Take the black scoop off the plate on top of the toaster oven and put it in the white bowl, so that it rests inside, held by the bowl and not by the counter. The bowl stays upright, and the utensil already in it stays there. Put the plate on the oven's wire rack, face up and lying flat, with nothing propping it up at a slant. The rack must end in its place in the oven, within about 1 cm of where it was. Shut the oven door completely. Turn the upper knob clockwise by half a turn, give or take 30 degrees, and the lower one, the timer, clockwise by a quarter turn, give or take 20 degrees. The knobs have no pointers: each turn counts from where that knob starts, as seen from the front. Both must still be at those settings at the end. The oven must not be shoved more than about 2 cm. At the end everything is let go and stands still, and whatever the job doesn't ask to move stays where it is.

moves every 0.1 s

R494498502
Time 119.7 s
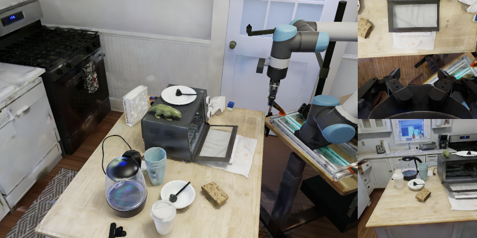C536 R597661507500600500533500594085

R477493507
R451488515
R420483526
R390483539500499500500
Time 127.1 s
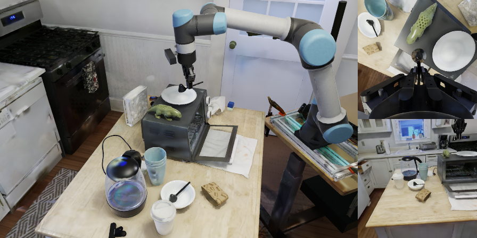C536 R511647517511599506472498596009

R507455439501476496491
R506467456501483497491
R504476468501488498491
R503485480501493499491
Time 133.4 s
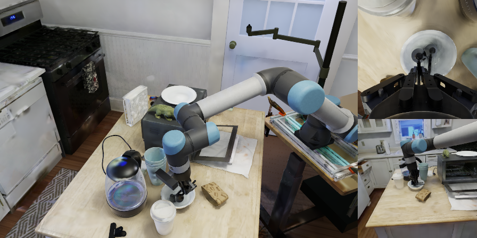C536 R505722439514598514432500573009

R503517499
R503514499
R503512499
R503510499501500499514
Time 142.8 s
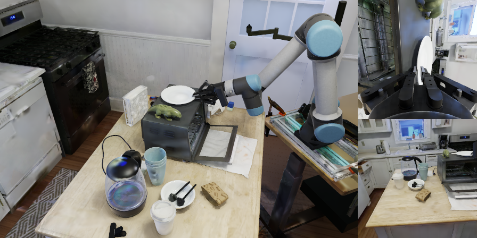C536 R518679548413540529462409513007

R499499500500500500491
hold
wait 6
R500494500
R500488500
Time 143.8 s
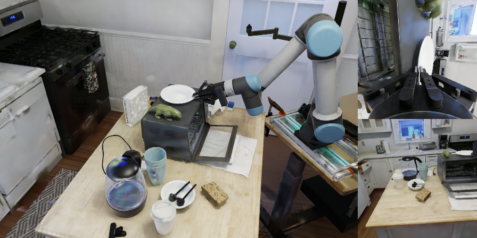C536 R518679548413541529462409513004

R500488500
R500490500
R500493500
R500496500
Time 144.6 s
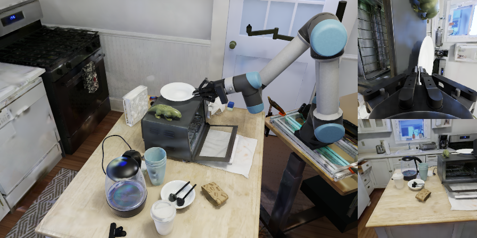C536 R518676548413540529462409513004

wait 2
R508501489
R531499463
R563498432
R599497409
R588498423
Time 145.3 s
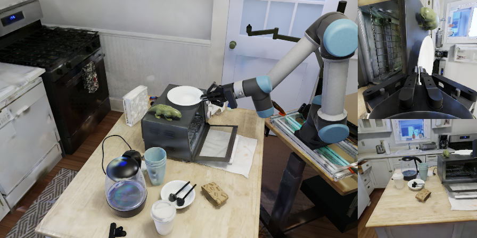C536 R530675535413540529462409513004

R605499424
R607501436
R596501450
R572502466
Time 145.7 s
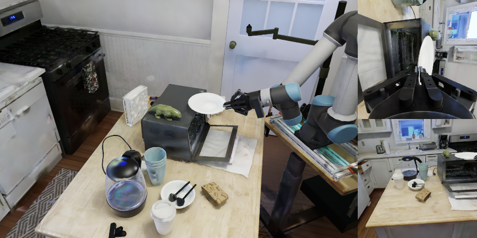C536 R554675518413540529462408513004

R546502481
R526502491
R513502496
R507502498
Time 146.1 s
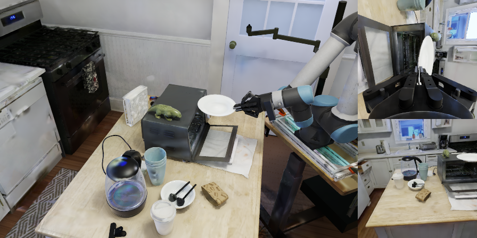C536 R562675515413540529462408513004

R504503499
R503503500
R501502500
hold
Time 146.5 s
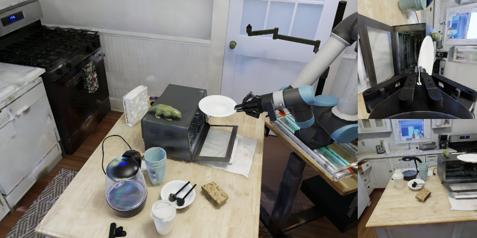C536 R563675515413540529462409513004

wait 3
R499506500
R499512500
R499517499
R499521499
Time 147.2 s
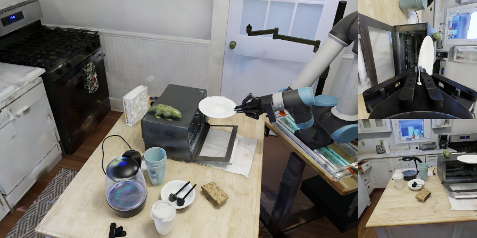C536 R563677514413540529462409513004

R499523499
R499525499
R499521500
R500521500
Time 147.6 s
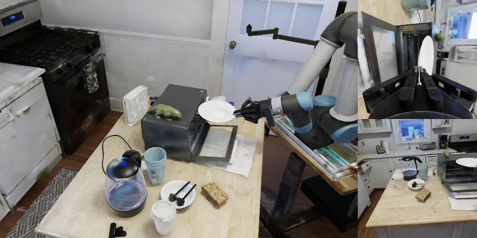C536 R562683514413540529462409513004

R500521499
R500523499499500500496
R499524499
R499525499
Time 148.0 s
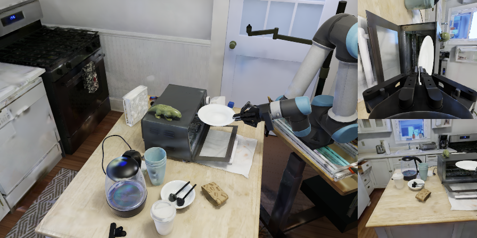C536 R562688514413540529462409513004

R499525499
R500521499
R499521499
R499522499
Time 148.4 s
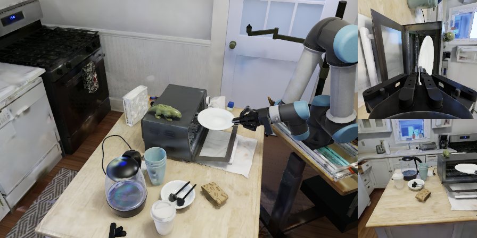C536 R562693514413541529462409514004

R498523498
R498520498
R495518500
R491517501
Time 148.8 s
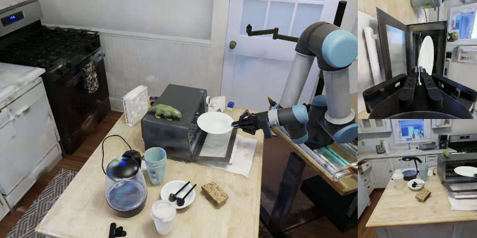C536 R561698514413541529462409514004

R487516502
R488513502
R485510504
R482507505
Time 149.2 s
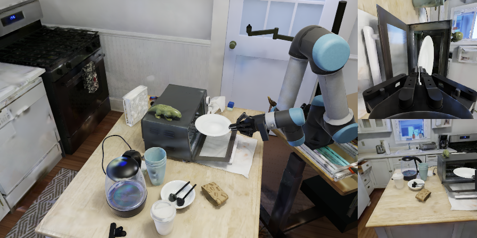C536 R559702514413541529462409514004

R479505506
R481503506
R480503506
R480503507
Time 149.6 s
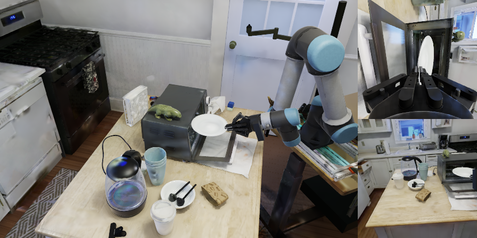C536 R554703516413541529462409514004

R478503507
R477504508
R476504508
R475504508
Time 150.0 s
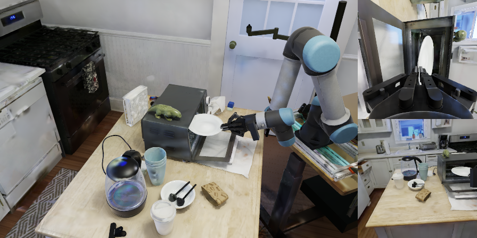C536 R549703517413541529462409514004

R475504508
R478503507
R478503507
R478503508
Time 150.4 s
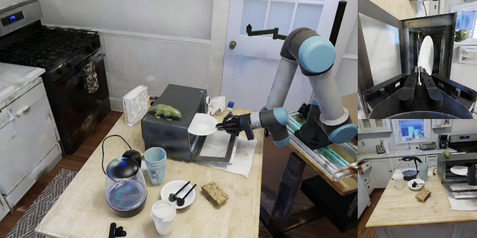C536 R544704519413541529462409514004

R477504508
R476504508
R476504508
R476504508
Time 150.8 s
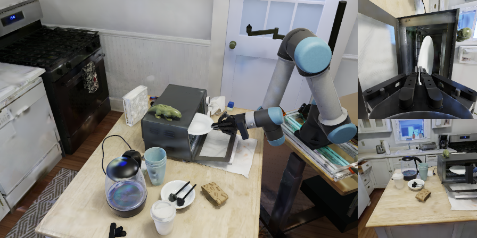C536 R539704521413541529462409514004

R475504509
R478503508
R478503508
R478503508
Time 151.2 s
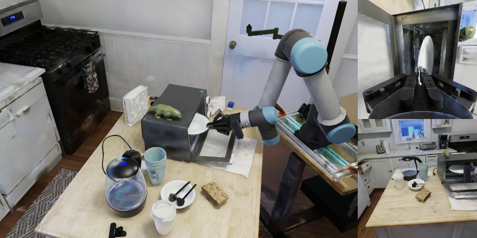C536 R534705522413541529462409514004

R477504508
R476504508
R476504508
R476504508
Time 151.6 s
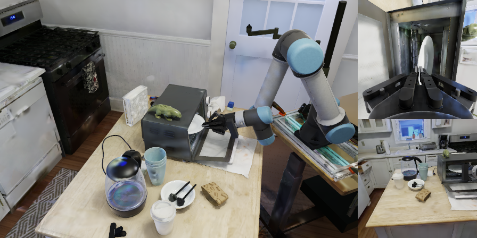C536 R529706524413541529462409514004

R475504508
R478504507
R480504507
R481504507
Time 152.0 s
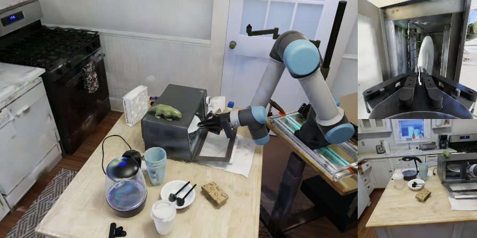C536 R523707526413541529462409514004

R483504506
R484505506
R486505505
R487506505
